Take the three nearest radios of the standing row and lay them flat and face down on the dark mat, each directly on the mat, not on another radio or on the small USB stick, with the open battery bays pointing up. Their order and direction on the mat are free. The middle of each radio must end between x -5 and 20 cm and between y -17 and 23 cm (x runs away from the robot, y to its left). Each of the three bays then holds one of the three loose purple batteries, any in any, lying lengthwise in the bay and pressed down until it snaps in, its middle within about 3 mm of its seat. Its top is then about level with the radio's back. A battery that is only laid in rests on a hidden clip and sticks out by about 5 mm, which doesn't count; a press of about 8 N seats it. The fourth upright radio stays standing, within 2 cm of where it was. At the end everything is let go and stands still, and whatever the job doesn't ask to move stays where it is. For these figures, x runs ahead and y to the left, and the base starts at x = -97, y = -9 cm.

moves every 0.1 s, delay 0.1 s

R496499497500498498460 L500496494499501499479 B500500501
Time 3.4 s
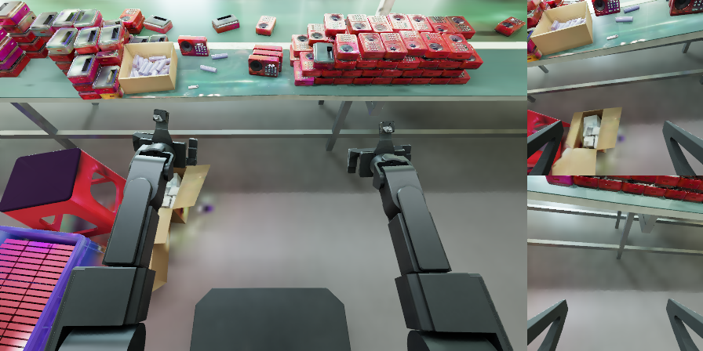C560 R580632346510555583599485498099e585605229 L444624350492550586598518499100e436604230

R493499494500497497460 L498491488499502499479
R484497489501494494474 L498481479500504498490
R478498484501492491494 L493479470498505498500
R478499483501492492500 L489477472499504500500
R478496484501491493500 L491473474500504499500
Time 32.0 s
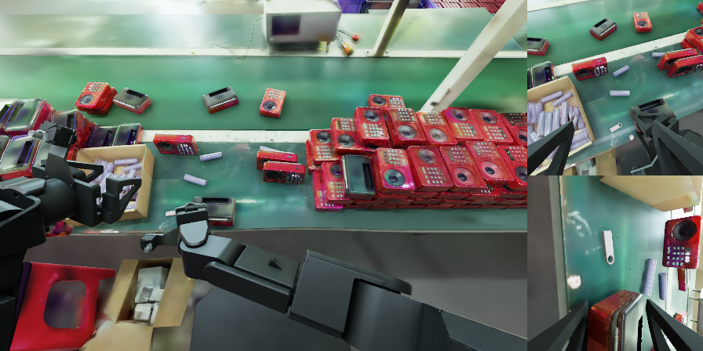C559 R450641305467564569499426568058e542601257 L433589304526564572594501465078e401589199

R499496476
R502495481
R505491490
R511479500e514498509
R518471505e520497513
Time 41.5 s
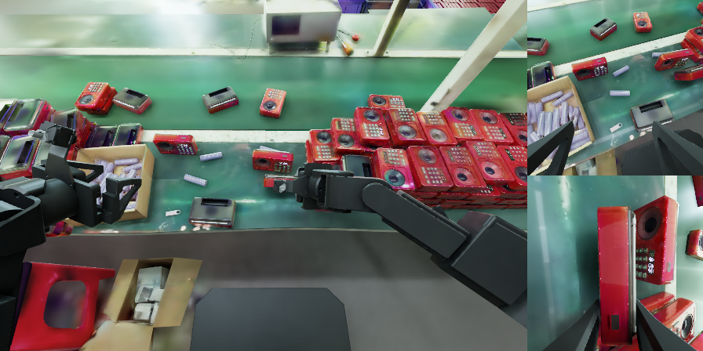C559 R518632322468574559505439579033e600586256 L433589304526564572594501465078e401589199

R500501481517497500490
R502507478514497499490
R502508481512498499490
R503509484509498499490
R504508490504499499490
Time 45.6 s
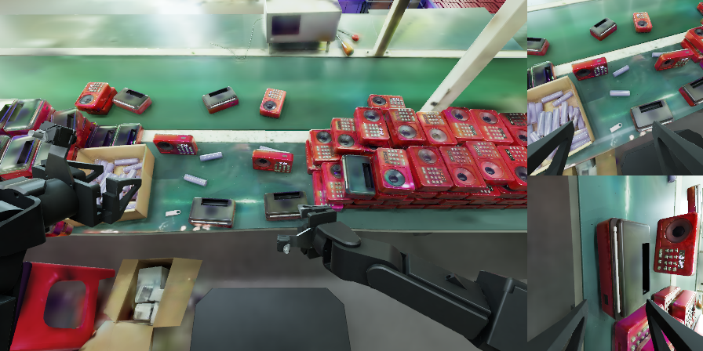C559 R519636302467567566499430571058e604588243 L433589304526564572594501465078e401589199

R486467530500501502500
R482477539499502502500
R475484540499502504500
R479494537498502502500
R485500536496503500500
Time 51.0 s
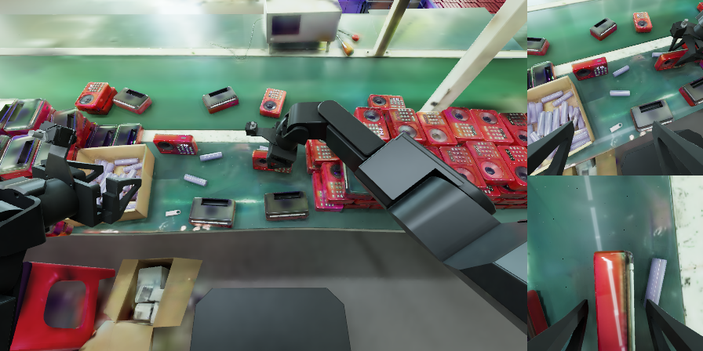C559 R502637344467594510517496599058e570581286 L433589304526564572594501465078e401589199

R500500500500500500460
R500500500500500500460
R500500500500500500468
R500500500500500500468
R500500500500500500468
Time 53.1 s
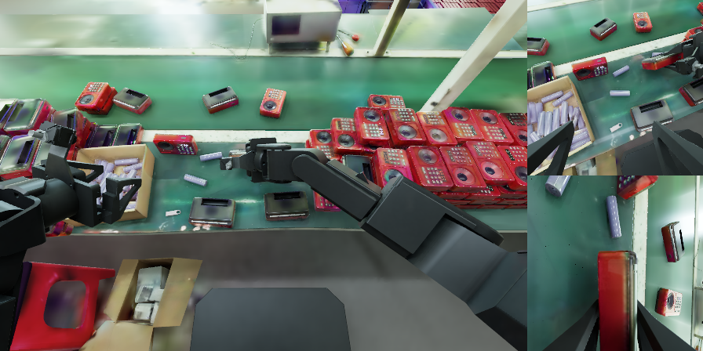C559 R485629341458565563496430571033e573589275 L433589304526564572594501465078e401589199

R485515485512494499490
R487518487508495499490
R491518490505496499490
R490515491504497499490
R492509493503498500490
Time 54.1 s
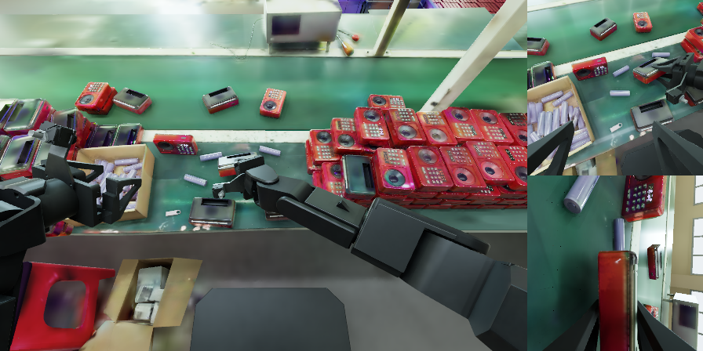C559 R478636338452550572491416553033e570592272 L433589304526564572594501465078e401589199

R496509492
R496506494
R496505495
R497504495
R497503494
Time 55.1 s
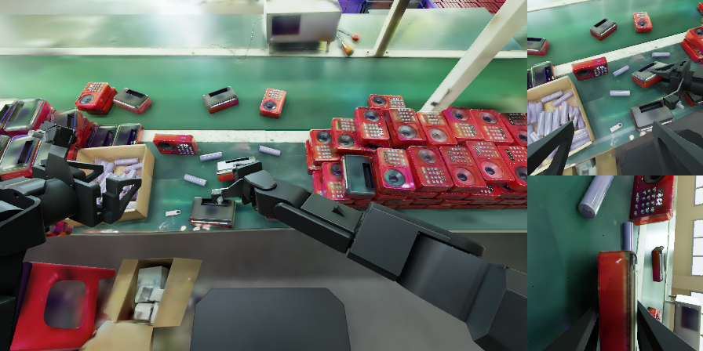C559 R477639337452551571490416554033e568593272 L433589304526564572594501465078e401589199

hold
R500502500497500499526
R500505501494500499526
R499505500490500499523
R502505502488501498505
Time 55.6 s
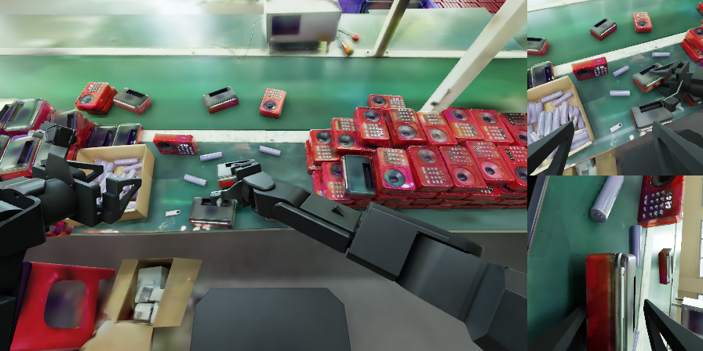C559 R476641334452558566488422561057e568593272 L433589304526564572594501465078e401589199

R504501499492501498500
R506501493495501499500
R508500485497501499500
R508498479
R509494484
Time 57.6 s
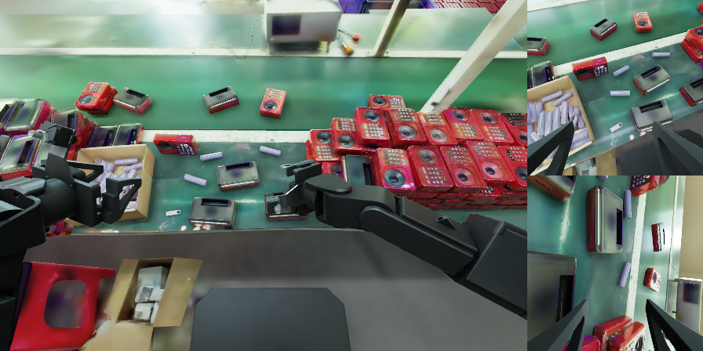C559 R513621320452559565489422562057e605582258 L433589304526564572594501465078e401589199

R527488496502501499500
R527483493502500501500
R538482493503500500500
R532489497e522484483
R526488495501501500500e519486483
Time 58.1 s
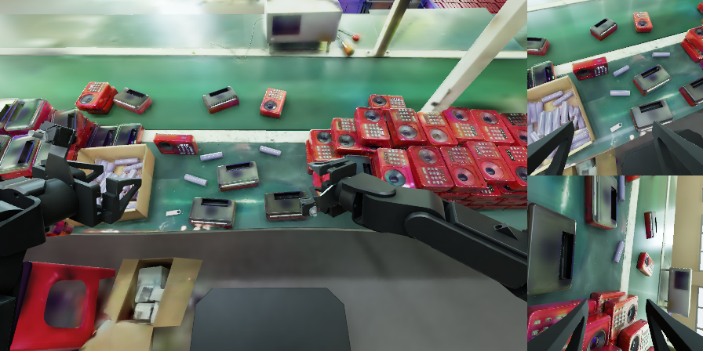C559 R527616318454557568488420559057e617573251 L433589304526564572594501465078e401589199

R526484493502501502500
R538482493503501500500
R531489496
R526488495
R527484493502500501500
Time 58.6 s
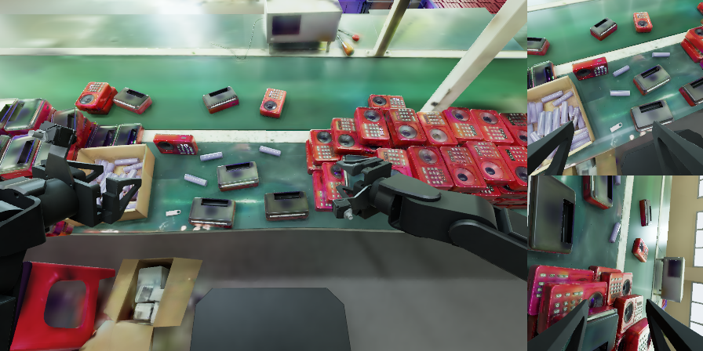C559 R538610315452554569491418557057e627564244 L433589304526564572594501465078e401589199

R538482493503501499500
R530490495
R521489496501500499500
R518487495
R524489495501501499500
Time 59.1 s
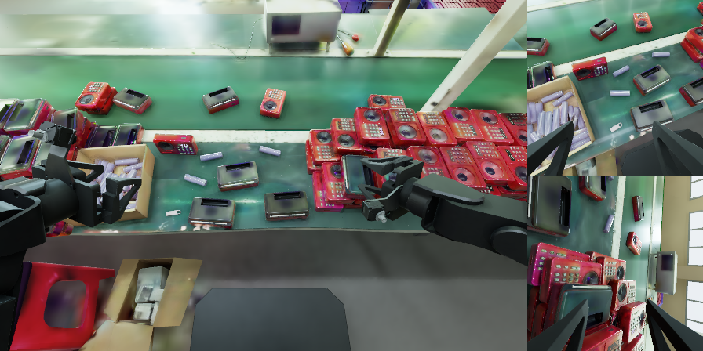C559 R549604313452551571491417554057e633554238 L433589304526564572594501465078e401589199

R522491497
R514493496501500500500
R512493497
R510495498
R508494499
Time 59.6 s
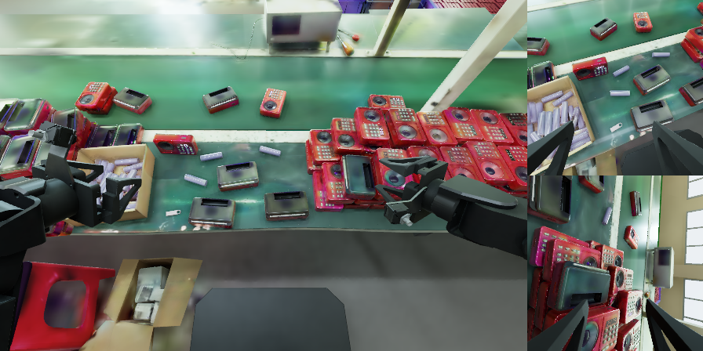C559 R556602312453550572491416553057e637547235 L433589304526564572594501465078e401589199

R507494498
R510494498
R511494498501500499500
R509494499
R506496499
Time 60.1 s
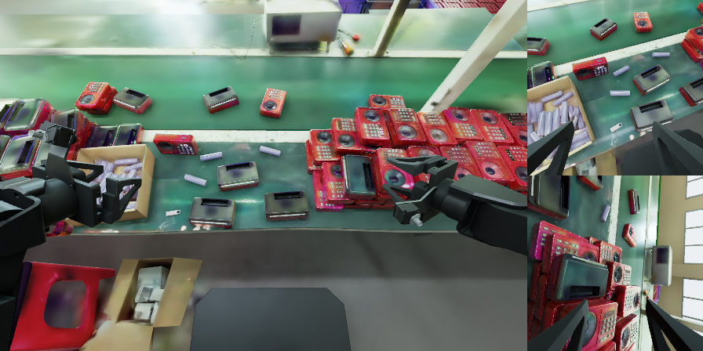C559 R559601311453550572491415553057e638544234 L433589304526564572594501465078e401589199

R504496500
R503496500
R503496500
R503496500
R503496500
R503498499
hold
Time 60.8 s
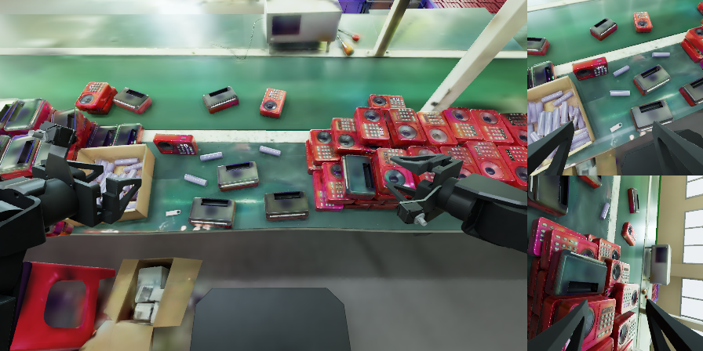C559 R560600311453550573491415552057e638542234 L433589304526564572594501465078e401589199

hold
hold
hold
L501506503498500500500
L503511506
L507521513495500501500
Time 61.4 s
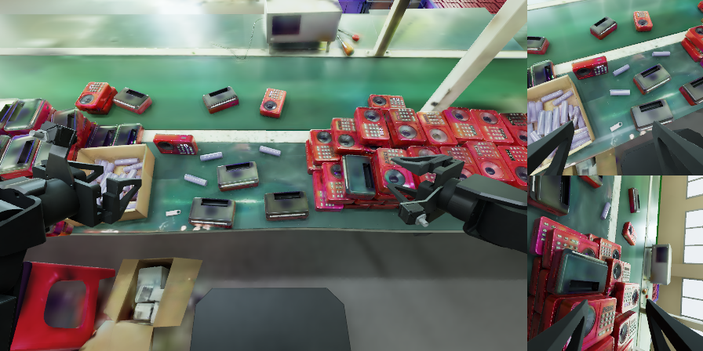C559 R560600311453550573491415552057e638542233 L433590305526565572594501465078e401590201

L509531516492500502500
L511527515494500500500
L508529514493500500500
L510533515492500501500
L510533518492500502500
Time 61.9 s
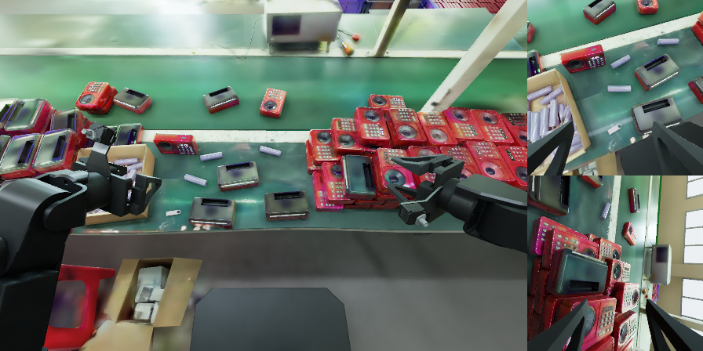C559 R560600311453550573491415552057e638542233 L436603312523573564594502465078e404594209

L512534517492500501500
L510535517492500502500
L511534516492500501500
L511534516492499501500
L511535517491499502500e506505526
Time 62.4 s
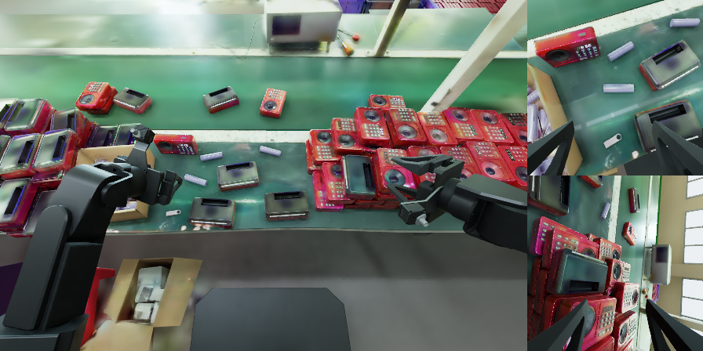C559 R560600311453550573491415552057e638542233 L441618320519581555594501465078e408597220

L512534516491500502500e505503526
L506521509495501502500
L504518507496500500500
L506519508495500501500
L508520509495500501500
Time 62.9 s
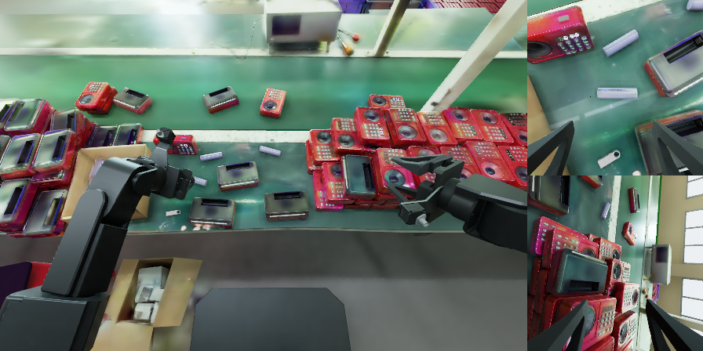C559 R560600311453550573491415552057e638542233 L444629325517587547594500466078e411598228

L508515508497500500500
L505514505497500501500
L504511504497500501500
L504507504
L504507504
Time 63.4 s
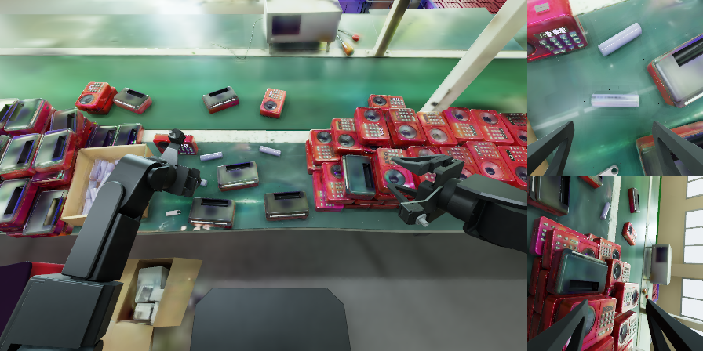C559 R560600311453550573491415552057e638542233 L446634328516589544594500466078e413599233

L504508504498500501500
L505509504
L505507505498501500500e499499509
L503506502e498498506
L501503501
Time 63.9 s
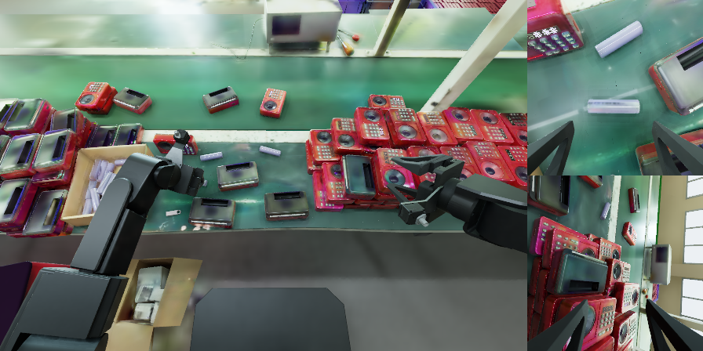C559 R560600311453550573491415552057e638542233 L447637329516590541594500465078e414599235

L499502500
hold
hold
hold
hold
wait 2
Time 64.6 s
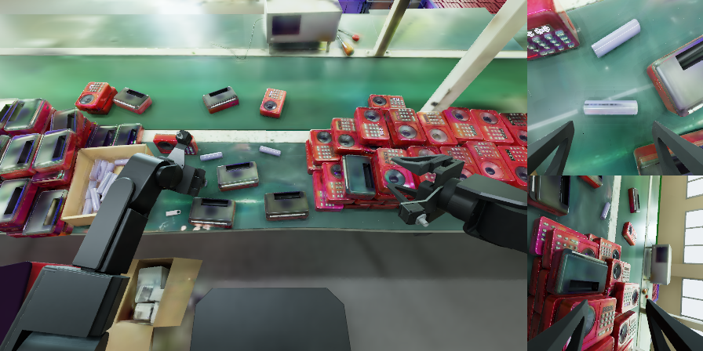C559 R560600311453550573491415552057e638542233 L447637329516590541594500465078e414599235

hold
hold
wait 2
L501502503
L501503506
L501506508
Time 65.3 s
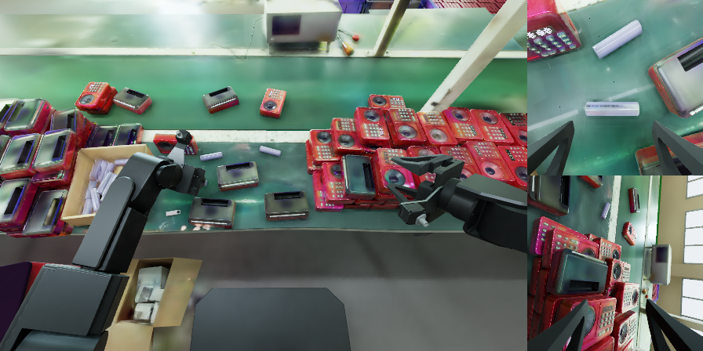C559 R560600311453550573491415552057e638542233 L447638331516590541594500465078e413599236

L502508508
L503510504
L504510501
L504510499
L504509499
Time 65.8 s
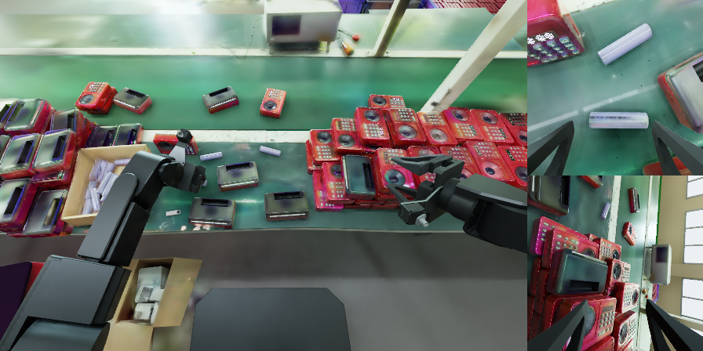C559 R560600311453550573491415552057e638542233 L446641333515590541594499466078e413599238

L504508499
L505509499
L505508499
L506506498
L505506497
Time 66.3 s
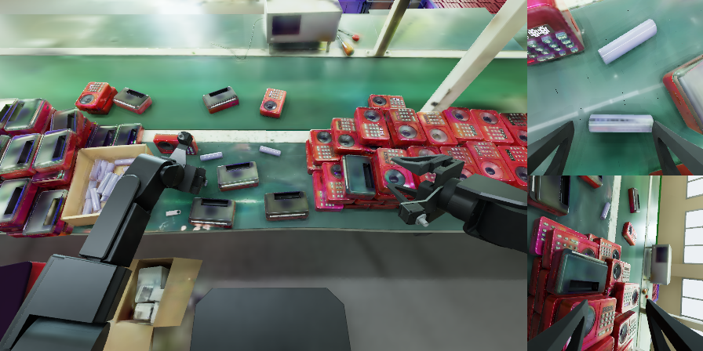C559 R560600311453550573491415552057e638542233 L446643334516589542594500466078e413599239

L505506497
L505506497
L505506497
L505506497
L505506497
L504505498
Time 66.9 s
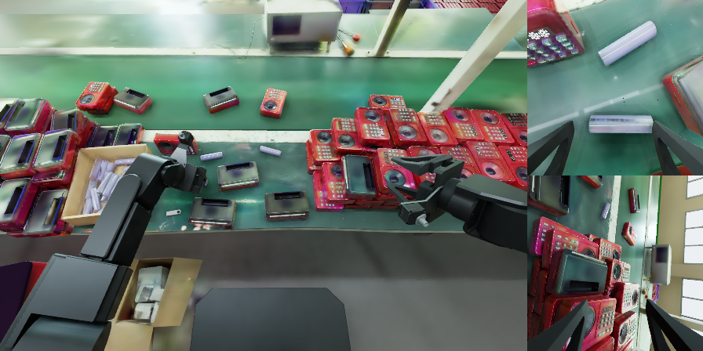C559 R560600311453550573491415552057e638542233 L446643334515589542594500466078e414599239

L503504498
L504504497
L504504497
L504504498
L504504498
L503504497
L503504497
L504504498
L504504498
L503501497
L503498497
L504489498
L504481499
L505478502
L504479503503500499500
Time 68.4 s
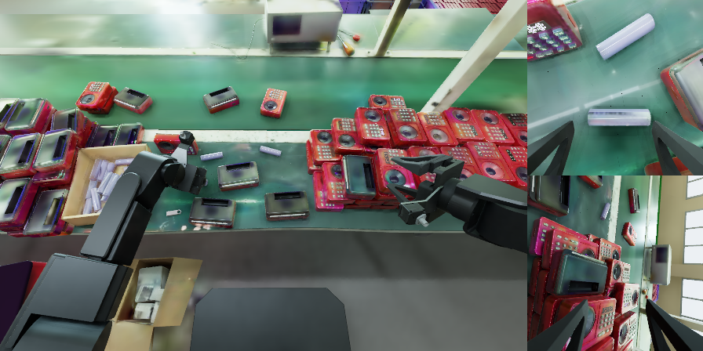C559 R560600311453550573491415552057e638542233 L447641332514591539594501465078e414599239

L503486503
L502490503503500499500
L502492502
L502492502
L502492502
L502492501
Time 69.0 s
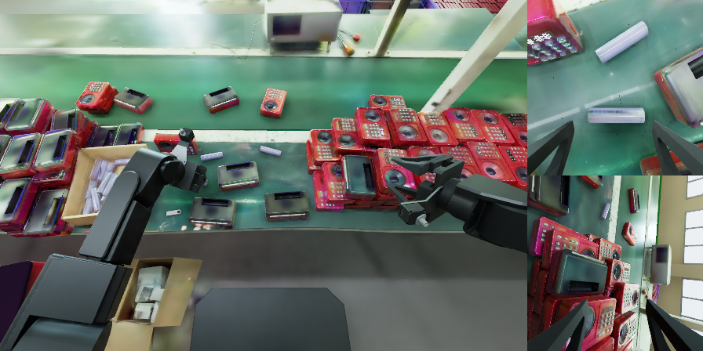C559 R560600311453550573491415552057e638542233 L447639332514591540594501465078e414599239

L501494501
L500497501
hold
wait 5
L501503500
L502505500
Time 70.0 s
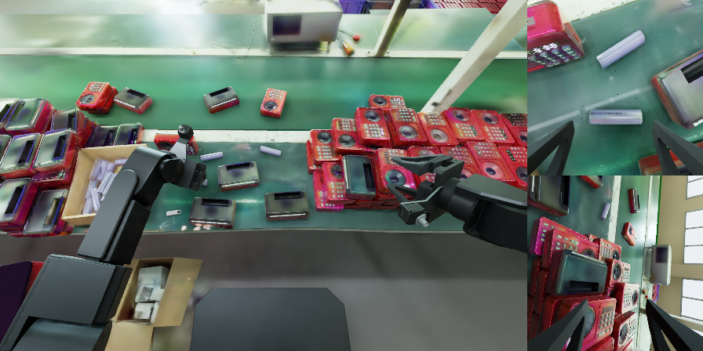C559 R560600311453550573491415552057e638542233 L448637333515590542594501465078e414599239

L502510499
L501514498
L500514496
L498514496
L499513498
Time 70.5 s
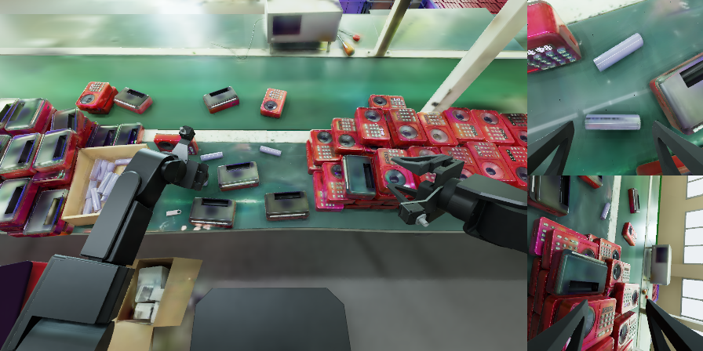C559 R560600311453550573491415552057e638542233 L449639334516589543594499465078e415599239

L498515497
L499513497
L499513497
L500514496
L500512496
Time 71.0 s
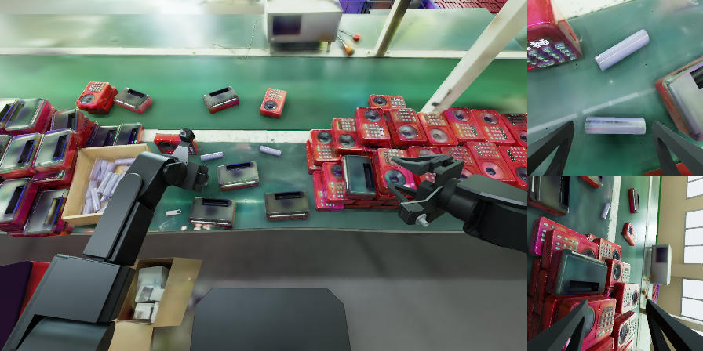C559 R560600311453550573491415552057e638542233 L448642334516589543594500467078e415600239

L500510496
L500508497
L500507497
L500507497
L500507497
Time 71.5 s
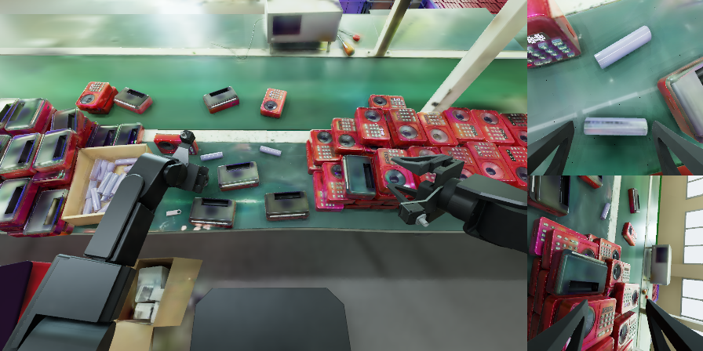C559 R560600311453550573491415552057e638542233 L448643334515589543594500466078e415600239

L500505498
L500502499
hold
hold
hold
L500500500500499500460
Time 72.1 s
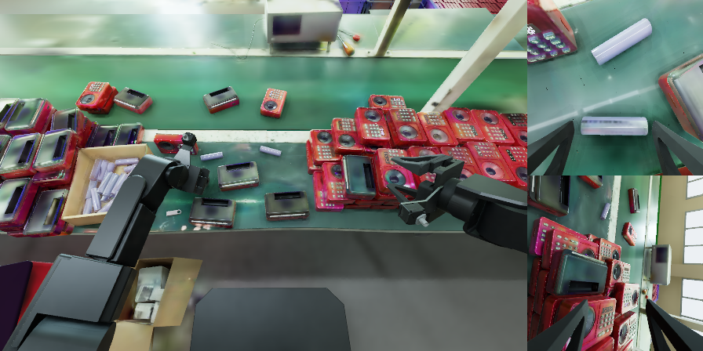C559 R560600311453550573491415552057e638542233 L448644333515590542594500466078e415600239

L500500500500499500460
L501500500500500499460
L500500500500500499460
L499500500500499500460
L500496497
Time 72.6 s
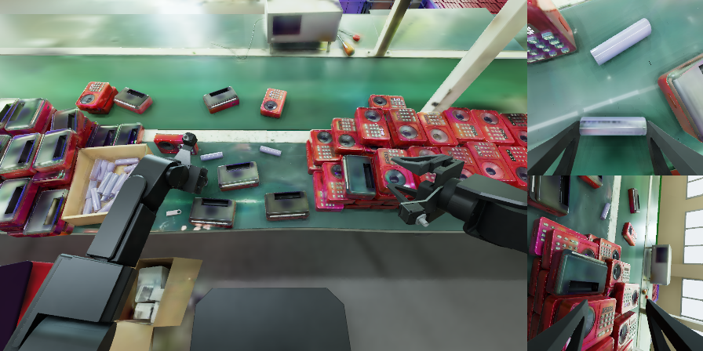C559 R560600311453550573491415552057e638542233 L448644333515590542594500466065e416600238

L503491493500499500490
L508479486501497501490
L513467483502497501490
L521462479505495501490
L520465475506492504490
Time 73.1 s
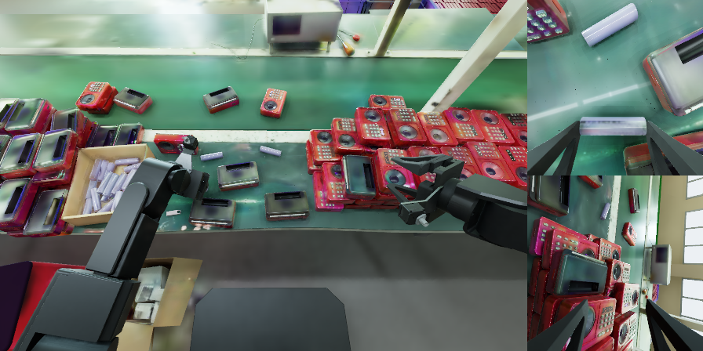C559 R560600311453550573491415552057e638542233 L450637325507591541596505473065e419602232

L525477471504493502490
L523484478504494502490
L517488484503495502490
L514490487503496501490
L510492489502496501490
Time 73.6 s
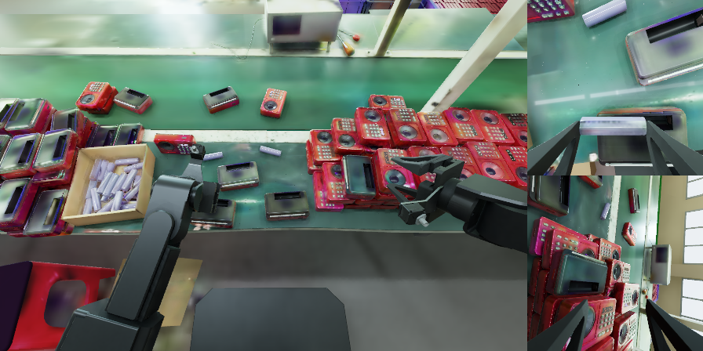C559 R560600311453550573491415552057e638542233 L457632314495590544598512486065e428605222

L508494493
L508495497
L506496498502498500490
L508498496502498501490
L511499496502499500490
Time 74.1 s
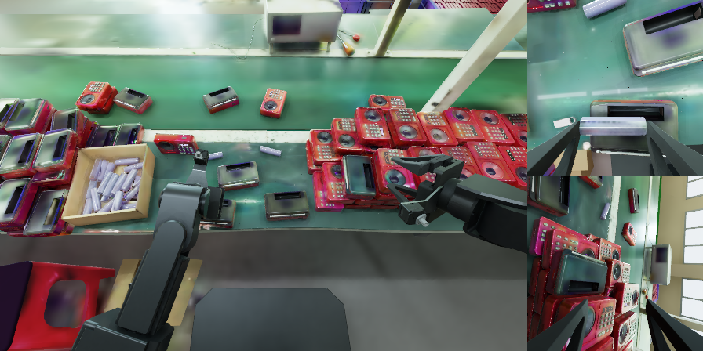C559 R560600311453550573491415552057e638542233 L460632311492589544599514491065e432606219

L507499497
L504500500
L503500503
L503500503
L503500502e506501501
